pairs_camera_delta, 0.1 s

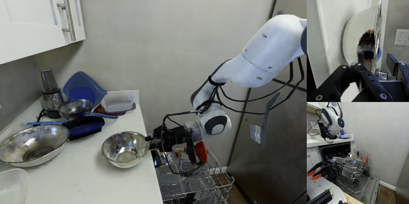R -19 178 690, -96 27 2, -25 -87 -44, 44. Camera 531, 1 -91 -42

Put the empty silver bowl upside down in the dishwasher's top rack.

position x=+0 y=+2 z=+0 rotation rx=-0.3 ry=+0.2 rz=-0.3
